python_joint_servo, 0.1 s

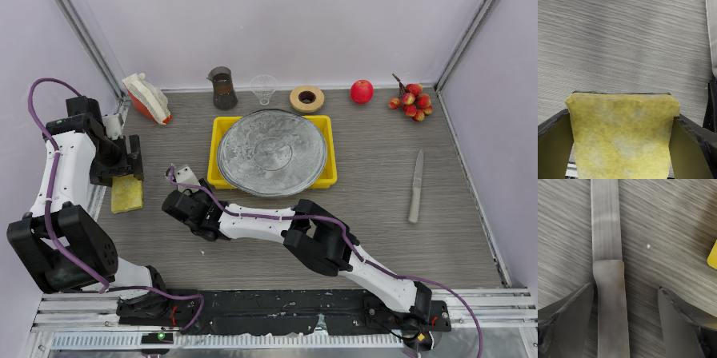R joints 71 144 113 -12 35 24, 277 250 22, 73 38 -57, 50 -86 6, 52. L joints 20 85 74 -60 1 4, 280 407 153, 31 9 -95, 28 -96 0, 64. Camera -115 2 853, 50 5 -87, 5 -100 -3
right.servo_j([1.244, 2.515, 1.973, -0.214, 0.613, 0.413])
right.gripper.move(0.052)
left.servo_j([0.354, 1.486, 1.298, -1.054, 0.017, 0.067])
left.gripper.move(0.064)

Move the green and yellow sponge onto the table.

right.servo_j([1.240, 2.393, 2.067, -0.383, 0.613, 0.418])
right.gripper.move(0.055)
left.gripper.move(0.023)
